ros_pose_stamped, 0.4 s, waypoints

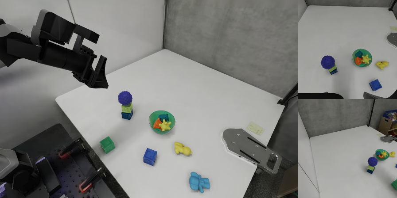R 347 -1 424, 77 1 -63, 2 -100 1, 67. Camera 168 -418 741, 52 50 -69, 70 -71 1
pose: {position: {x: 0.3468, y: -0.0009, z: 0.4235}, orientation: {x: -0.904, y: -0.012, z: -0.428, w: 0.002}}
gripper: {position: 0.0674}

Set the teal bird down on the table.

pose: {position: {x: 0.4789, y: -0.0463, z: 0.3409}, orientation: {x: -0.912, y: -0.162, z: -0.375, w: -0.023}}
gripper: {position: 0.0679}
